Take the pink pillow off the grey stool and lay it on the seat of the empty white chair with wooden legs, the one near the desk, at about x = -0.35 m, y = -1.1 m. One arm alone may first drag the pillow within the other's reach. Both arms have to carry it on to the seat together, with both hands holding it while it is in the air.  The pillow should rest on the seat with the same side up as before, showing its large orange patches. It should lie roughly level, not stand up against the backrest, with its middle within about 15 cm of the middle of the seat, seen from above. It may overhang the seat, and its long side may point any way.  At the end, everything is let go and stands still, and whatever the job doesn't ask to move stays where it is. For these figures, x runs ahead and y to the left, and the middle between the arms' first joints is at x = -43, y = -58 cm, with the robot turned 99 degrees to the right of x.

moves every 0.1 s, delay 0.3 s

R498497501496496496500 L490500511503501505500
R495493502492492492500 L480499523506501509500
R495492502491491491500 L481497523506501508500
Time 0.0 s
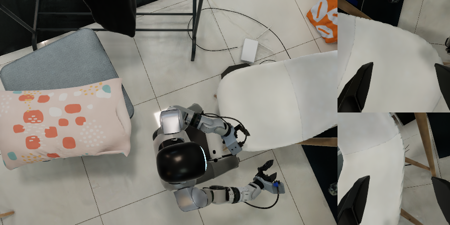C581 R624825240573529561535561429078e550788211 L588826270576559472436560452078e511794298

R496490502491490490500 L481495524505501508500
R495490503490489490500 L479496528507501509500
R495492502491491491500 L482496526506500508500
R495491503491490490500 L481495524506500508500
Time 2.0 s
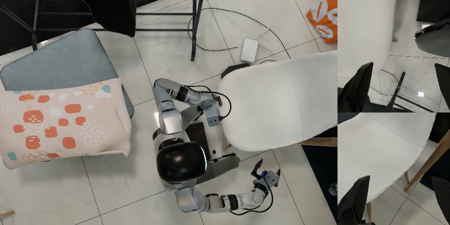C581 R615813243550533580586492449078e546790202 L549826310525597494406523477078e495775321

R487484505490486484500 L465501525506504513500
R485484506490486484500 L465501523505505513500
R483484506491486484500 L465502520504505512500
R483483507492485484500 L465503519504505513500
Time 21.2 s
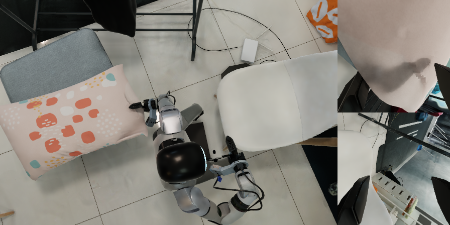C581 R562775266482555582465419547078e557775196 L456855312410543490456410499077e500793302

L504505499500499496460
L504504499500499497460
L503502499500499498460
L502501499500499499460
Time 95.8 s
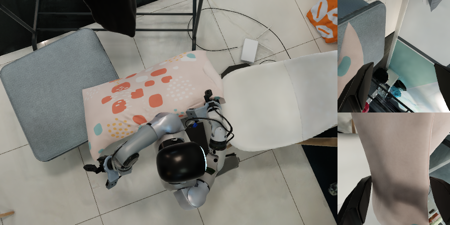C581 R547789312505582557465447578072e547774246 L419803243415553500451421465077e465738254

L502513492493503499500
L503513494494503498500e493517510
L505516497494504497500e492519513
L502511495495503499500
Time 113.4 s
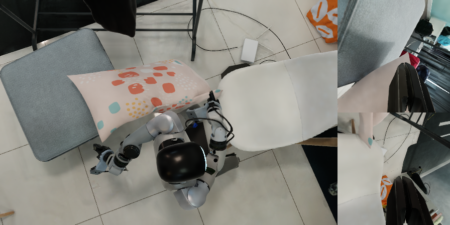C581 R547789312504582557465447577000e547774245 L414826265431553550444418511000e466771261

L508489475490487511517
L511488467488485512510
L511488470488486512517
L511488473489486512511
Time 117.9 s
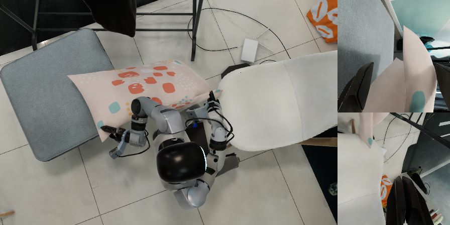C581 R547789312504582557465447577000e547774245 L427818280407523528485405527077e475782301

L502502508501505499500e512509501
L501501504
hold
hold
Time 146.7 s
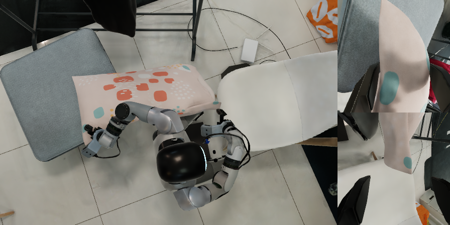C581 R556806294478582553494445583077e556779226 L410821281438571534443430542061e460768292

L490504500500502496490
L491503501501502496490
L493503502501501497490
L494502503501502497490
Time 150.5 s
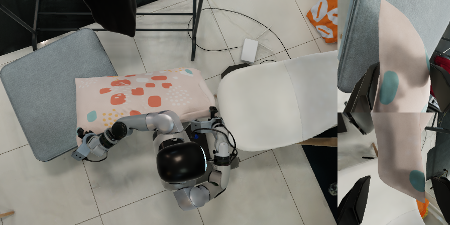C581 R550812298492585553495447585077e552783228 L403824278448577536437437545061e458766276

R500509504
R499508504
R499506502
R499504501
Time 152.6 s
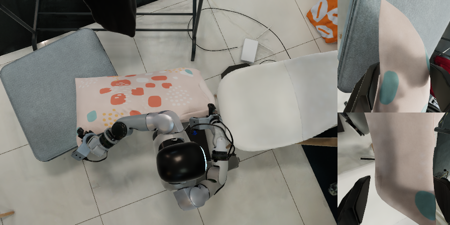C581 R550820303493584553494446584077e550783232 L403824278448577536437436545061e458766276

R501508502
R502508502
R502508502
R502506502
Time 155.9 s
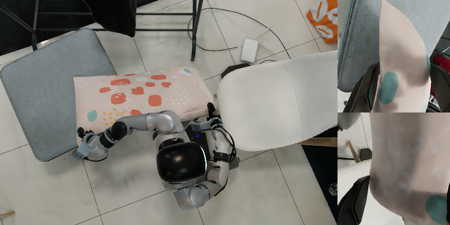C581 R551826306490571569481430569078e550784230 L403824278448577537438436545061e458766277

R496501500
R496501500
R496501500
R497501500
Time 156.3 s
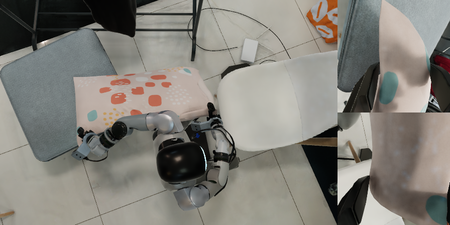C581 R551826306490571569481430569078e550784230 L403824278448577537438436545061e458766277

R497501500
R497500500
R498500500
R498500500
R498500500
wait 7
R500500500500500500493
R500499500500500500493
R500499500500500500494
R500500500500500500505
hold
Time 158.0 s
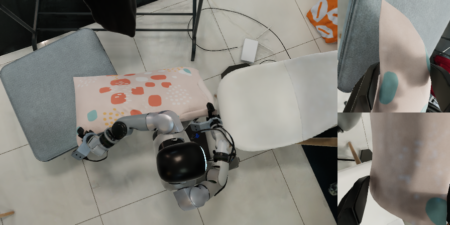C581 R551826306489571569481430569077e550784230 L403824278448577536438436545061e458766277

R500500500500500500490
hold
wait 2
R500500500500500500504
R500500500500500500490
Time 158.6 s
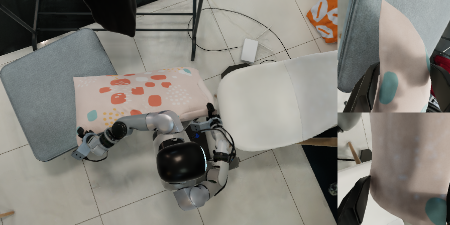C581 R551826306489571569481430569076e550784230 L403824278448577536438436545061e458766277

hold
hold
hold
hold
hold
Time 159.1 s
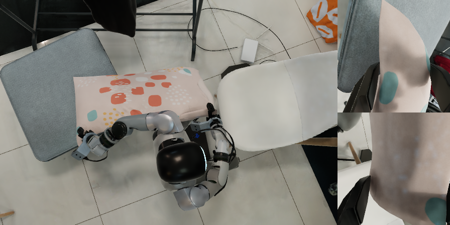C581 R551826306489572569481430569075e550784230 L403824278448577536438436545061e458766277

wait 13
R501499500 L500499500
R502498500 L501499501
R503496500501500500490 L502498502501501500490
R504494500502501499490 L503498503
R505492500 L504498504502501499490
R506491501503501499490 L504498506503501499490
R506490502504501499490 L504498507504501499490
R506490503504501500490 L504497509504502499490
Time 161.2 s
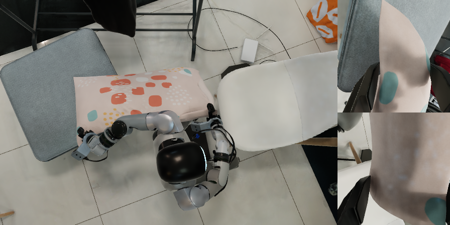C581 R551826306490572569481431569075e551784229 L404823278448577536438436546061e458765277

R505490503504501500490 L503497509504502500490
R504490504504501500490 L502497509504502500490
R503491504504501500490 L501497508503501501490
R502491505504501500490 L500497508503501501490
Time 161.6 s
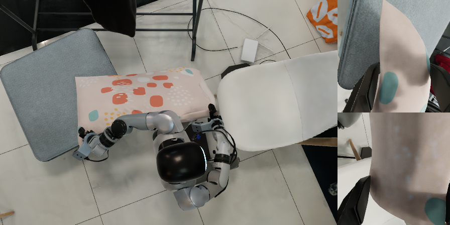C581 R553825305491572569480431569075e551784228 L405823278449578537437437545061e458765278

R501492505504500500490 L500497508503501501490
R501492505504500501490 L499498507503501501490
R501492505504500501490 L499498506503501501490
R500492505504500501490 L499498506503501501490
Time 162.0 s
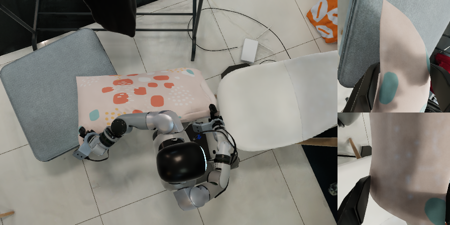C581 R553824305492572569481431569075e552784228 L405823279450578538437437545061e458765279

R500493505504500501490 L499498505
R499494505504500501490 L498498504
R499495505503500501490 L499499502
R499496504
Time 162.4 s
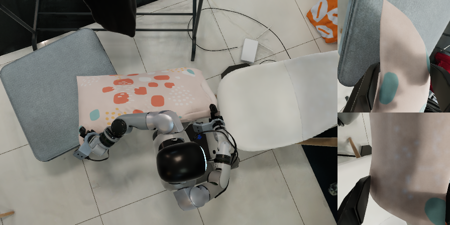C581 R554824305492571570481430569075e552784228 L406823280450577539437437545061e458765279

R499497502
R499498501 L499500498
R499498501 L499500498
L499500498
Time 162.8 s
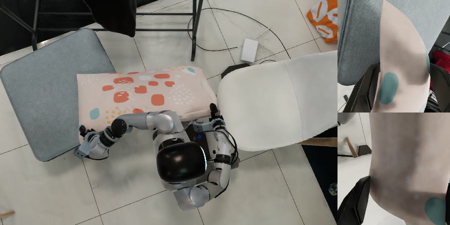C581 R554823305491570571481429568075e552783228 L406823281450576541437436544061e458765279

L499499498
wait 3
R502498500 L502499500
R504496499500501499490 L504499501
R509492498501501498490 L508500502500501498490
R513490497501501497490 L512502502
R518486495501502497490 L517502505501502496490
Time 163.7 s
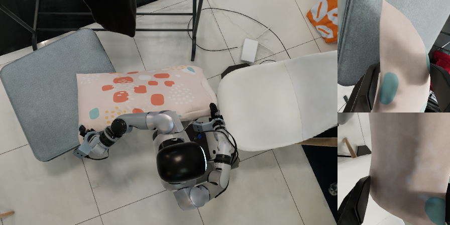C581 R554822306491569572481428567075e552783227 L406822281449576541438435544061e458765280

R521484494501503496490 L520501506501503496490
R522482493501503496490 L521500505501503496490
R522482493500503496490 L521501507500503496490
R522482493500504496490 L521501509500503496490
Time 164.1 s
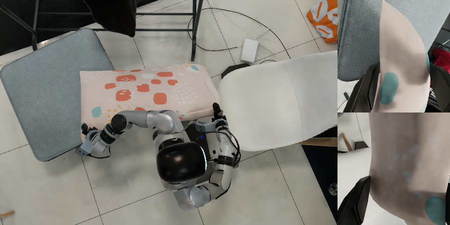C581 R558817305494568574480427565075e554782226 L410822283452576543437436544061e458766284

R521483492501504496490 L520500509500503496490
R520484490501505497490 L519500510500504496490e502497514
R520484490501505496490 L519501511500504496490e501496514
R521484488500505496490 L521504512500505495490
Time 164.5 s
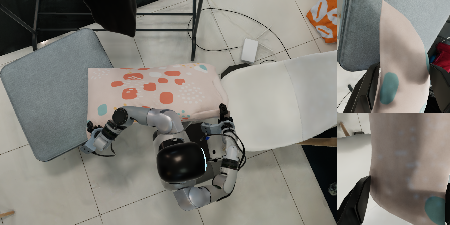C581 R565812302500567574480427566075e556780223 L416822287457577546437437546061e459766289

R522485486500506496490 L521505512499505495490
R521486484500506496490 L521505512499506495490
R520487484501507496490 L521505513499506496490
R520489482500507496490 L521506511499506496490e505499513
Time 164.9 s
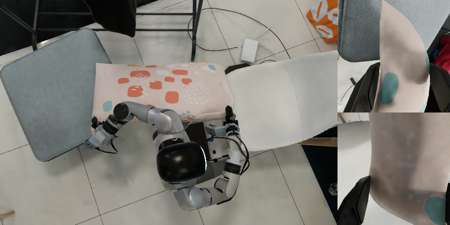C581 R571807298506566575482427566075e558779219 L422822292462578550438439548060e460766294

R519491480500507496490 L521507511498506496490e504498513
R519491479500507496490 L522509511498507496490
R519491478500508496490 L522510512498507496490
R517491478500509496490 L522509513499507496490
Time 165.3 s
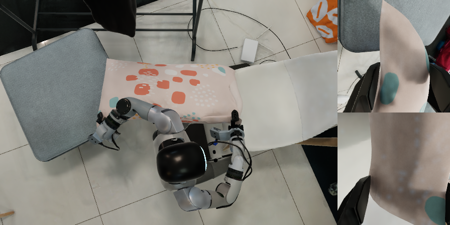C581 R576803293513565575484427566075e558779214 L428823298468578554440440552060e462768298

R516491478500509496490 L521508515499508496490
R514492480500509496490 L520508514499508496490
R513493482500508496490 L518507512498507496490
R511495485500507496490 L515506510498506497490
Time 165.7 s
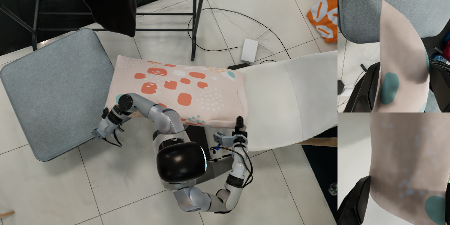C581 R580801285521564574488427567075e558779208 L434826303475578557443441557060e464768302

R509496490500504496490 L511505505497504498490
R509496491500504496490 L510505503497503498490
R508497492499504496490 L510505502497503498490
R508497491499504496490 L511505503498503497490
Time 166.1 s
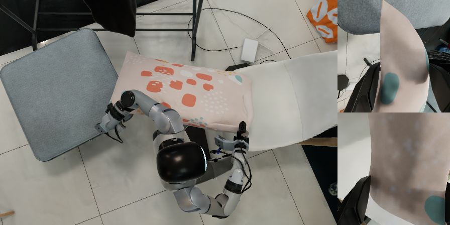C581 R582799281527563573492426567075e556780204 L438827308481578559445441560060e466768305

R509497491499504496490 L511505503498503497490
R509498490499504497490 L511505504498504497490
R509498490499504497490 L511505505498504497490
R508498492499504497490 L509504502498503498490
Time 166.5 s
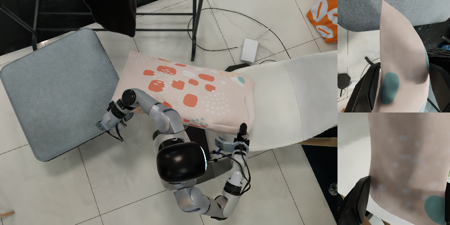C581 R583799279529562572493426567075e556780202 L439827310482578559447442561060e467768307

R508499494499503497490 L508504500497502498490
R507499496499503497490 L506503498497501498490
R507499497499502497490 L506503498497501498490
R507499497499502497490 L506503497498501498490
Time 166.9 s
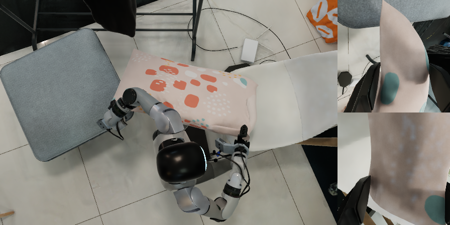C581 R583798277531562572494426567075e555780201 L441828312484578560448442562060e468768308

R507499497499502497490 L505504497498501498490
R506499498499502497490 L505503497498501498490
R505500498 L503502497
R504500498 L502501498
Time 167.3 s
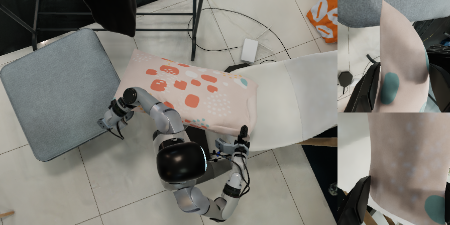C581 R584798277532562572494426567075e555780201 L441828312485579560448442563060e468768308

R503500499
R502500499
hold
hold
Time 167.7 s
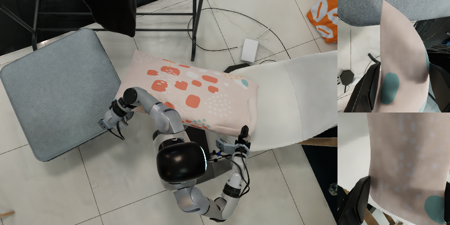C581 R584798276533562571494426567075e555780200 L442828311486579559448443563060e468768308

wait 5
R501499497 L502500504500501500490
R502499494500502500490 L504501507501502500490
R502498489501504499490 L508502513501504500490
R502497485502506499490 L510502517502506500490
R503496480503508498490 L516503522502508499490
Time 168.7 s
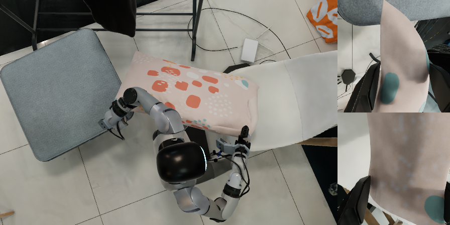C581 R585798276534562571494427568075e554780199 L443829312488580558448445565060e469768309

R502496477503510498490 L519503524503509499490
R502496474503511498490 L521503526503510499490
R501495474503511498490 L522503525503510499490
R500495474503510498490 L523502524503510499490
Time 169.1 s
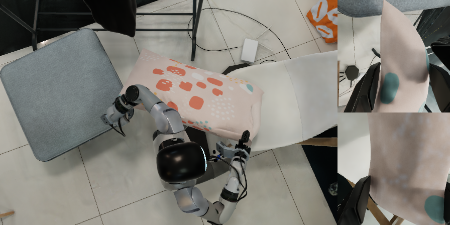C581 R586798269541560568499425567075e551781195 L448830318494579561453444569060e472768312

R499495474504511498490 L524501524503510499490
R498496475504511498490 L524500524503510499490
R498495476504510497490 L524499524504510499490
R499495477504510497490 L526500522503509498490
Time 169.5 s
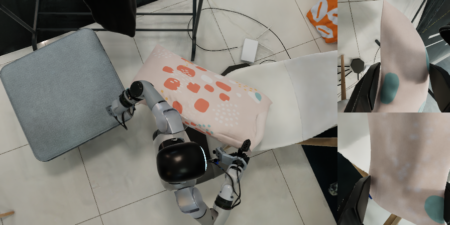C581 R586798259551558563506424565075e545782188 L456831326504578562461444573060e476768316

R499495477504510497490 L527500522503509499490
R499497479504510498490 L528499521503509499490
R500496479503510498490 L529500519503509499490
R500498480503510498490 L529500518503509499490
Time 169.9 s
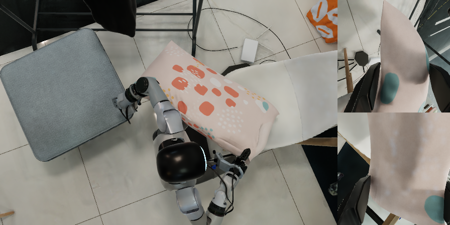C581 R585798251559556559512422562075e538782183 L465832334513576563469442576060e482767320

R500499480503510498490 L530500518503509499490
R501501481503509498490 L531500518503509500490
R502501483503509498490 L532500517502508500490
R503502485503509499490 L532500517502508500490
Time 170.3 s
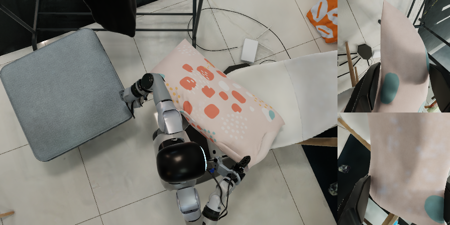C581 R584799243566554552518421559075e532782179 L475832340521575563477441578060e487765323

R503502487503508499490 L531500517503507500490e518494507
R504502488503508499490 L531500516503507500490e518494506
R504504490503507499490e487507503 L530498517503506501490
R503506492503507500490e488509505 L529497518503506502490
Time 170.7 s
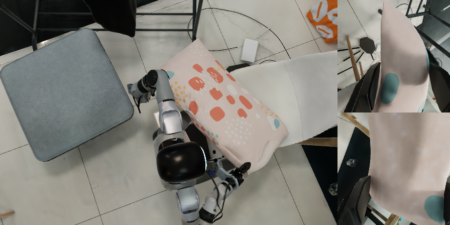C581 R585801237571553546524420555075e527782178 L486832345528574561484440579060e493763325

R504505492503507499490 L531497518503506501490
R504504493503507499490 L531498517503505501490
R505505494503506499490 L532497517503505501490
R505506494503506499490 L533496517503505501490
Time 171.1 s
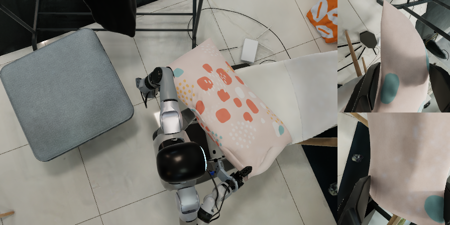C581 R586803234575553541529419551075e524784179 L497832350533573560492439578060e498760327

R504506495503506500490 L533496517504505501490
R504507494503507500490 L533496516503506501490
R504509494503507501490 L534497515503506501490
R504511493503508502490 L536497514503506501490
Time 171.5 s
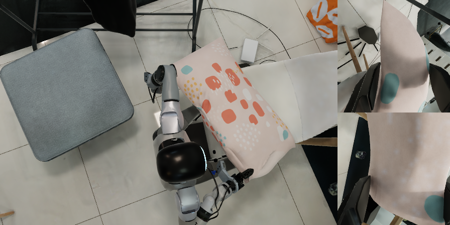C581 R588805232577551537532418547075e522786180 L507831355536571560498436577060e502756328

R504511492502508502490 L538498513502506501490
R504513492502508503490 L538498513502506501490
R504514492501508503490 L539498512501506501490
R504515491501508503490 L539499511501506501490
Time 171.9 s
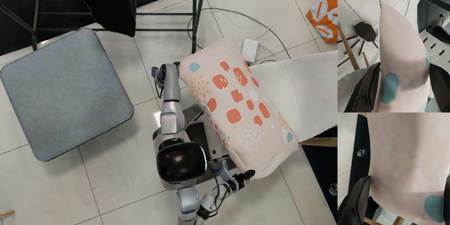C581 R590807231579550534535416542075e522787182 L515830359539570560504434575060e504754328

R504517490501508504490 L540499510501506501490
R503517490500507504490 L539500508501506501490
R502517490500507505490 L536499506501505500490
R500516491499507505490 L531499505500504500490
